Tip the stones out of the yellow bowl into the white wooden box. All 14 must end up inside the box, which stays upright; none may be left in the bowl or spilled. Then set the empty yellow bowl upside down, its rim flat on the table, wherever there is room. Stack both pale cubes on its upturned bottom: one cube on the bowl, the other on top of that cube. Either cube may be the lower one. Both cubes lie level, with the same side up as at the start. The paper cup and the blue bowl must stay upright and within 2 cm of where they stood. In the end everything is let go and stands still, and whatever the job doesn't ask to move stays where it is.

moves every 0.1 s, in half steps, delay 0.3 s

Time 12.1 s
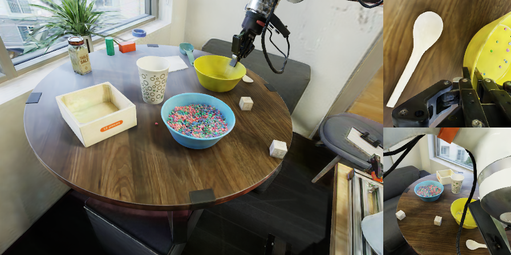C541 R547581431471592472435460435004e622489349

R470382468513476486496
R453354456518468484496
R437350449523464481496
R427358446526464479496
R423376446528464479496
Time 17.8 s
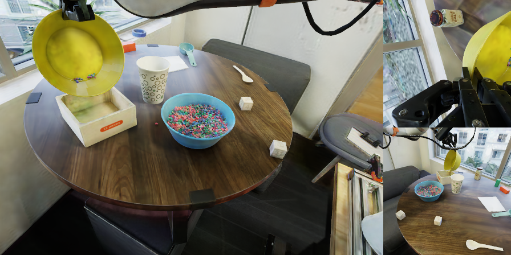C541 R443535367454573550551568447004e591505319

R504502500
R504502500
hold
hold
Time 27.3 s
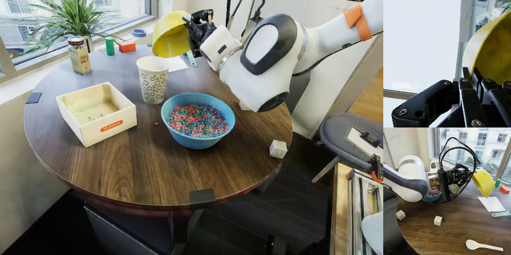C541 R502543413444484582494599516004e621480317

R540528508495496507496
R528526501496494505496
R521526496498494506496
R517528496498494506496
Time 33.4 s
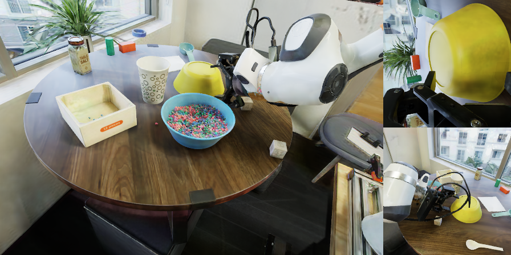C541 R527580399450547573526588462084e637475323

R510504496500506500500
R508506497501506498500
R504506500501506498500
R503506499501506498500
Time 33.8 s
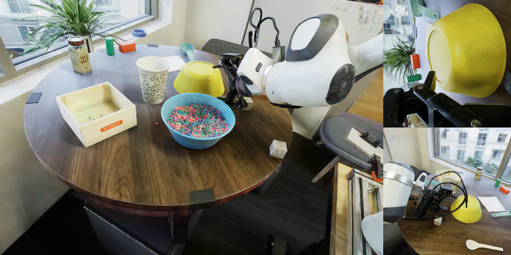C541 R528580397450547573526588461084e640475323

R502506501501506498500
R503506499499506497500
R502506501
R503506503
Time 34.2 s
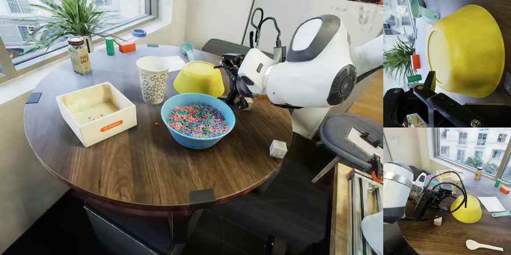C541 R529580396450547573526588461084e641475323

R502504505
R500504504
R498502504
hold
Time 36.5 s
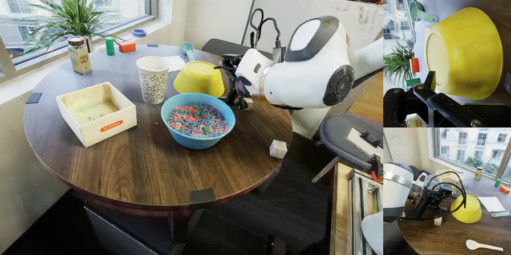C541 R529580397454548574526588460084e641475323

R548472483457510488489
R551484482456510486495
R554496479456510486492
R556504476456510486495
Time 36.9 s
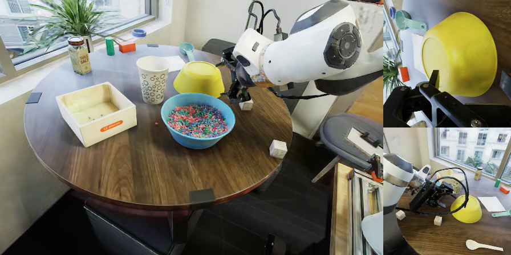C541 R531576395463563569527578443075e647474324

R558508475457512484492
R560512471456512481495
R558512470456512481493
R553508472456512481500
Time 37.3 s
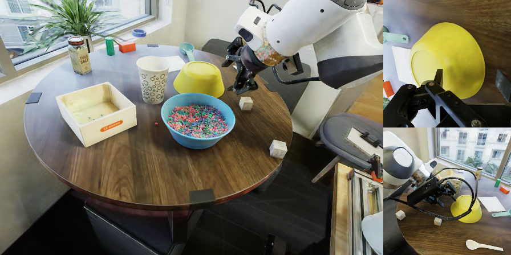C541 R536575394472579555527561425066e653474326

R549508475456512481500
R549508477456512481500
R547512476456512481500
R543512479458512482500
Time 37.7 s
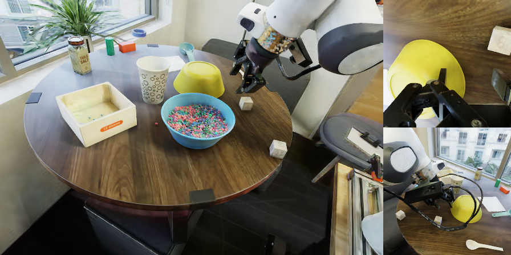C541 R543577391483591537524540412058e656474328

R533510484469508487500
R524512489477506488500
R520516489483504489500
R519520491484504487500
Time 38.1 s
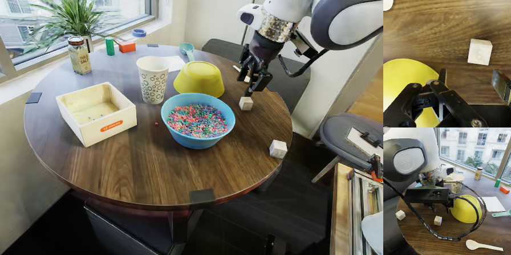C541 R549579389491598516520518404058e656475330

R518520493486504487500
R518520494486504487500
R517518496486504487500
R514512497491502490500
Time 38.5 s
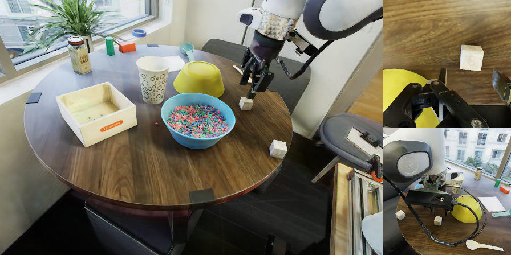C541 R551581387494600507517508402058e654475331

R512506498495500491500
R510504496497498492500
R511502494496498494500
R512502497496500494500
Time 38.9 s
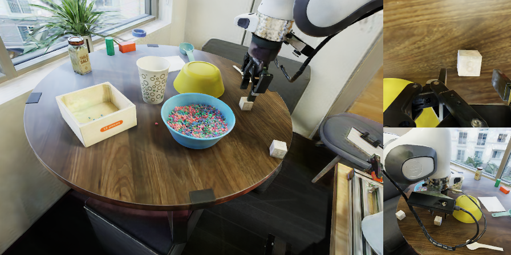C541 R552583387497600501515502401058e650475330

R512500497498500495500
R510500498
R505500498
hold
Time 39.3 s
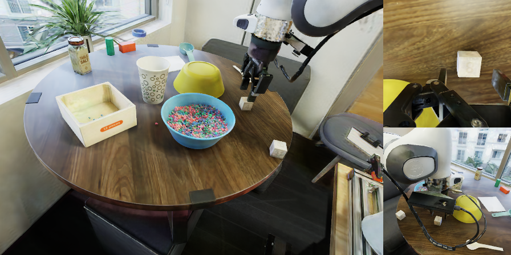C541 R553583387499600501515501401058e649475329

hold
hold
hold
R502514501
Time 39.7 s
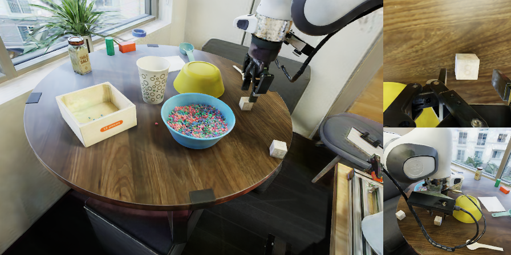C541 R553583387500600500515500401058e649475329

R501530498
R501542498
R500550496
R495548496
R494540498
R494528500500502504490
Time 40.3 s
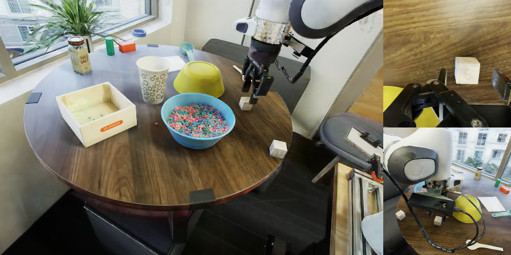C541 R554585387502600500516499401058e647475329

R494520500500502506490
R494514500500502506460
R494512500500502506460
R492510499501502507460
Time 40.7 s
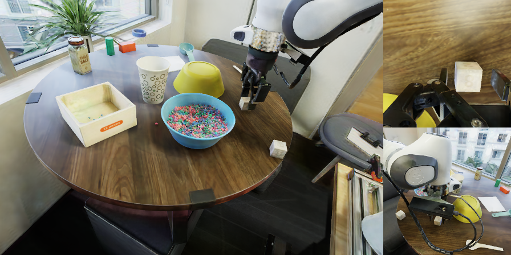C541 R554590386503600500516499401052e644475327

R492510499501502507463
R494510498500500504470
R500510496498500504470
R500510496498500504470
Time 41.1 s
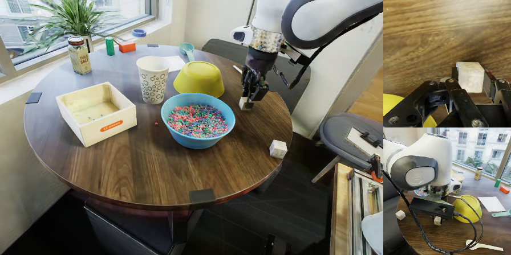C541 R554590387502600500515500401030e643475327

R502510496
R502510496
R502510494
R502510494
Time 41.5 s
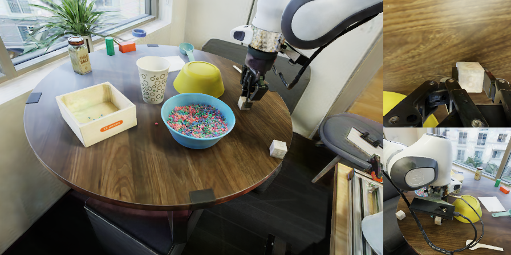C541 R553590387501600500515500401030e643475327

R502502496
R502492496
R492458503500502500490
R482422512500504500490
R457392530500508500490
R437374545500512500490
R427392554498516499490
R427418560500514494490
R429444566505512489490
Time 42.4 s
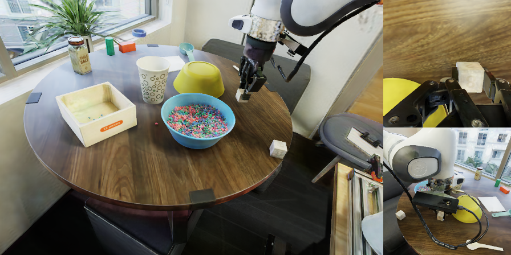C541 R549582389499600500514500401030e642475327

R450472553505508487490
R448482552505506487490
R443484554503508488490
R433480561500508489490
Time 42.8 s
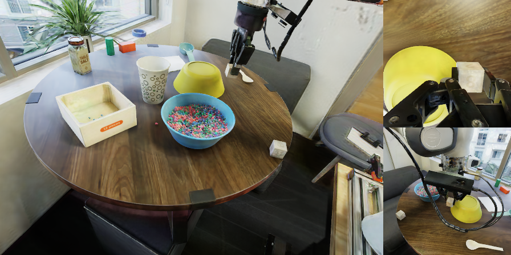C541 R538568396494600498506499400030e632477323

R449482550500506489490
R447494549500506489490
R447504543499506491490
R448506541497506492490
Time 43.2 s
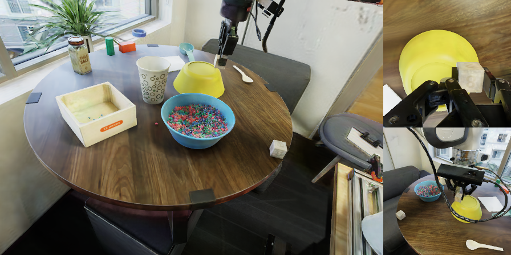C541 R529566403496600500502500400030e617483320

R455508540497506492490
R468506530497504492490
R481512520498504495490
R490516509498502495490
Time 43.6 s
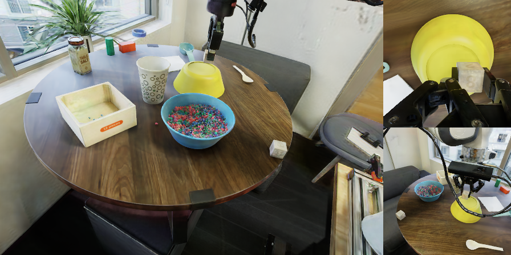C541 R522566409497600501499501400030e606490322

R496516500495502496490
R496516498
R497514501
R497516501
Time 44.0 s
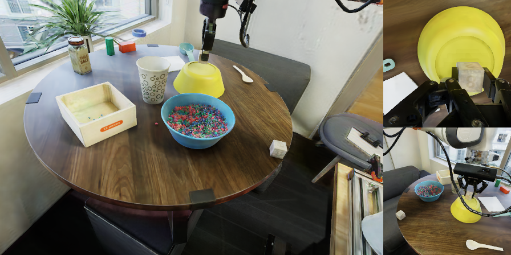C541 R519569412499600502498502400030e601494324

R497516503
R497514503
R497510503
R497504503
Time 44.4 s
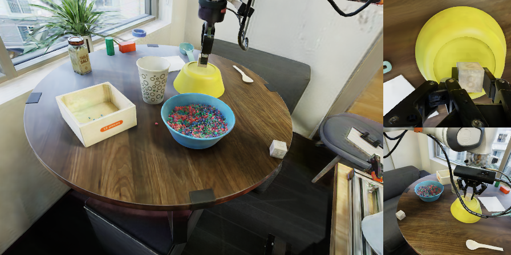C541 R519571412500600501498501400030e600495325

R497502503
R497500503
R497498503
R497496503
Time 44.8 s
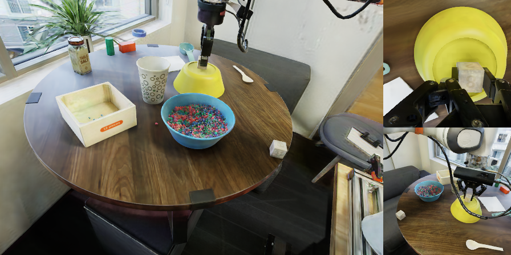C541 R519573412501600501498501400030e600496325

R497496501
R499496497
R500498496
R502500496
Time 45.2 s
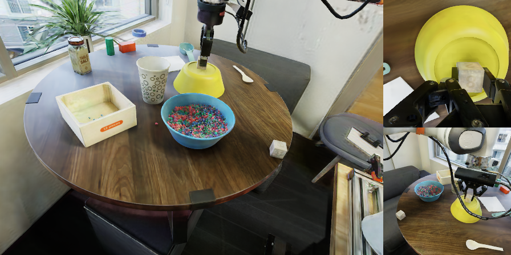C541 R518573413500600500497500400030e600496326

R503500497
R503500497
R503500497
R503500497
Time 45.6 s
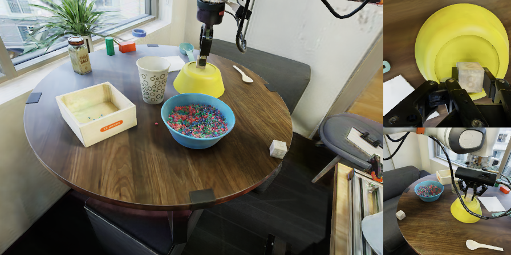C541 R518573413500600500498500400030e600496326

R503500497
R503500497
R503500497
R503500497
R503500497
R503500497
R503500497
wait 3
R504502500
R505506498
R507508499
R507510499
R504508500500500500514
R503506499502498501514
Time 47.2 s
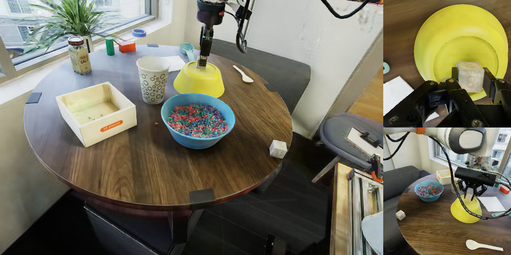C541 R518573412500600499497499400030e600496326

R500504500502498501514
R500502500502498501508
hold
hold
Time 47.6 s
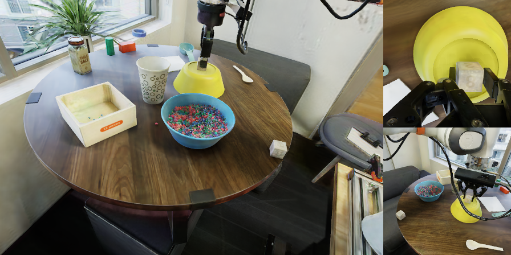C541 R519574412501600499497499400040e600496326

hold
hold
hold
hold
hold
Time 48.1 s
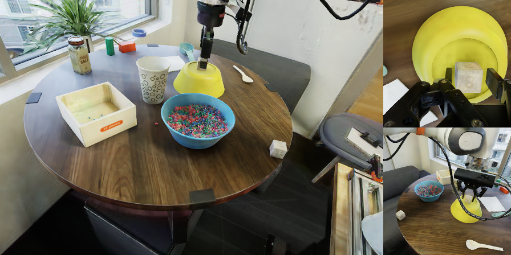C541 R519574412501600499497499400044e600496326

R502498501500500500514
R502496501500500500514
R500488500500500500511
R500482500
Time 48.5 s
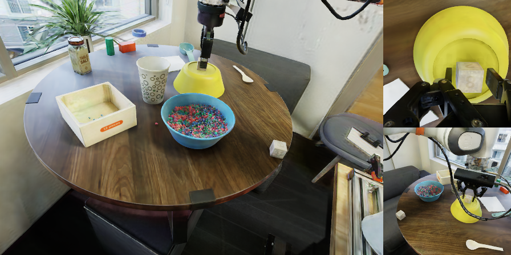C541 R519574412500600500497500400045e600496326

R511454489
R521428476
R537430453498504499500
R554442429496508498500
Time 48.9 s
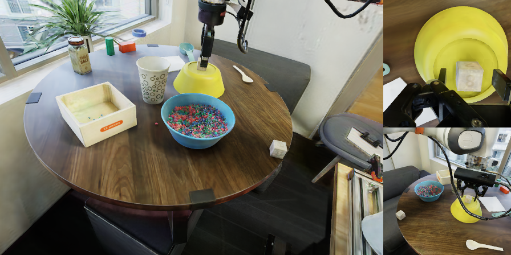C541 R519573412500600500497500400058e601494325

R563460418494510498500
R566484411494510500500
R564498410496510500500
R563508414495512502500
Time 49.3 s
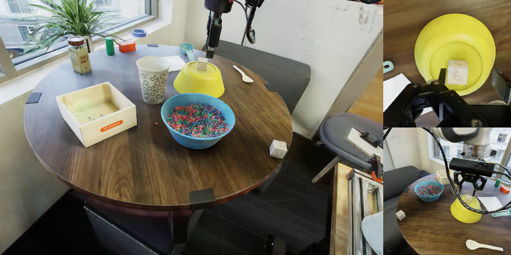C541 R523563408500600502498502400058e608489323

R561514413496512505500
R558514414496512505500
R557514417495512507500
R555514417495512507500
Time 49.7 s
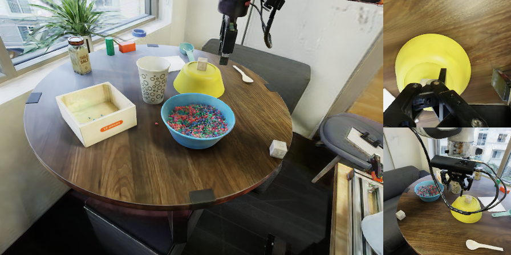C541 R531563395503600502496502400058e622480320

R555514417495512507500
R553512420495514507500
R552512422495514507500
R554514427495516507500
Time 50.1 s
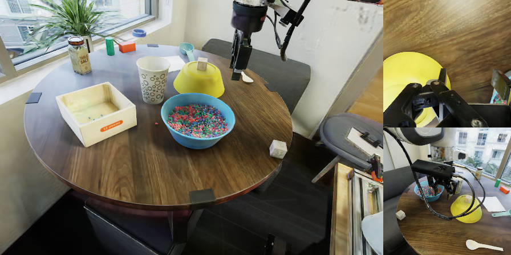C541 R539567383503600502494502400058e639475324

R554514434498516506500
R557518437498516504500
R558520440498518504500
R558522444498518504500
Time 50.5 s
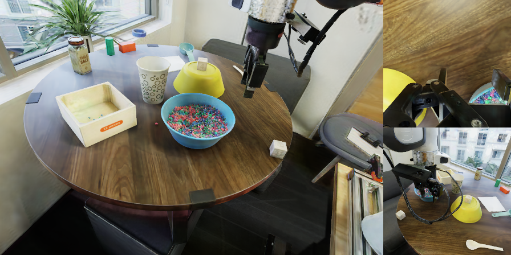C541 R546570369502600501492501400058e653475329

R557524446499518502500
R558524451499518502500
R554524455499518502500
R541518474500518500500
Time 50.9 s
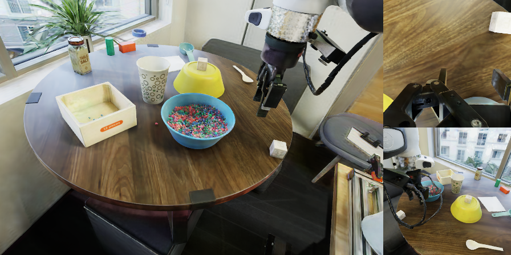C541 R553574356501600500490500401058e665476332

R537518485500516500500
R530518495500516500500
R526520500501516498500
R523518503501516498500
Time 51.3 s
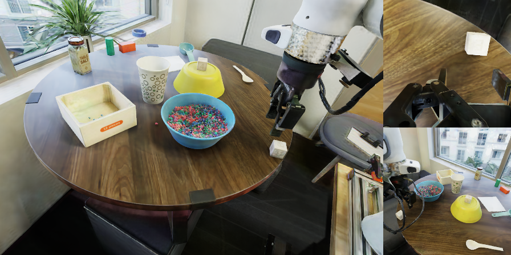C541 R559577345500600500488500401058e673477332

R521516507501516498500
R517512511501516498500
R516510513501516498500
R515508515501516498500
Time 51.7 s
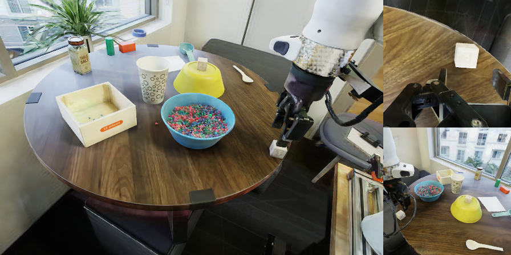C541 R562581341499600500487500401058e676478333

R513508516501516498500
R512506518501514498500
R509504521501514498500
R507502525501514498500
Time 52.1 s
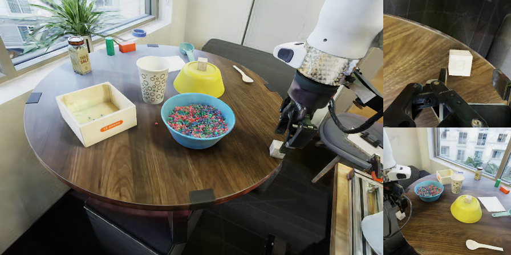C541 R564582338499600500486500401058e678479333

R505500528502514496500
R505498530500514496500
R505498530500514496500
R505498530500514496500
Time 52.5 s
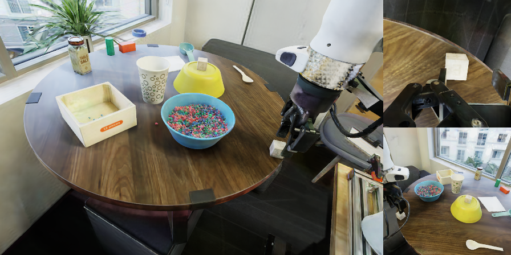C541 R565583337498600500486499401058e679479333

R502498527500512496500
R501498518500510496500
R498498510500506496500
R498498506
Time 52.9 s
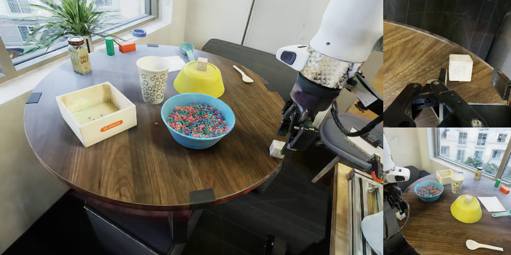C541 R565583339498600500483499401058e679479332

hold
hold
R500500496
R499500493
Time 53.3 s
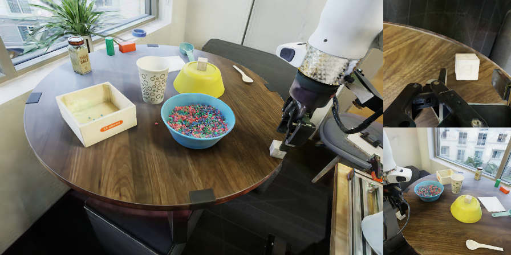C541 R565583341499600500480500402058e679479332

R499500491
R499498493
R500498494
R500498496
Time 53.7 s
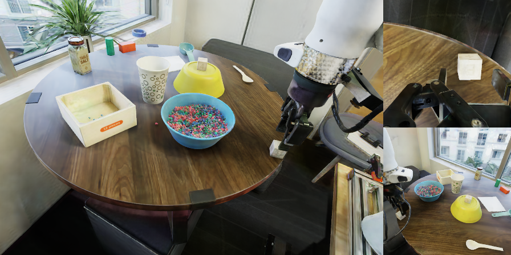C541 R565583342501600500479501402058e677478331

hold
hold
hold
hold
